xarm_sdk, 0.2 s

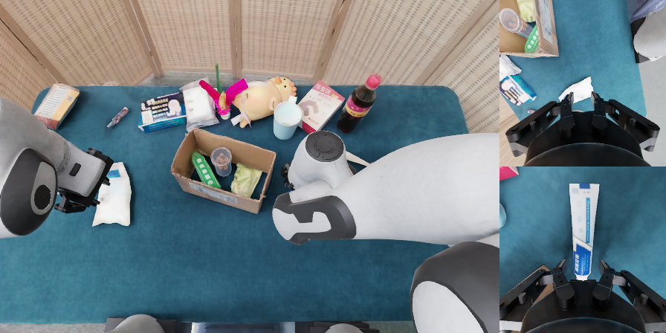R 395 -134 31, 0 0 -100, -80 -60 0, 65. L 330 328 216, 0 -1 -100, -96 29 -1, 38. Camera 157 -7 858, 36 1 -93, 4 -100 1
right.set_servo_cartesian([394.8, -134.3, 30.7, -179.8, 0.2, -53.2])
right.set_gripper_position(651)
left.set_servo_cartesian([330.1, 328.3, 216.4, -179.7, -0.4, -106.8])
left.set_gripper_position(380)

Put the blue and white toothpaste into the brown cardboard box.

right.set_servo_cartesian([394.9, -134.1, 23.9, -179.6, 0.1, -53.1])
right.set_gripper_position(611)
left.set_servo_cartesian([330.1, 328.2, 216.5, -179.7, -0.4, -106.9])
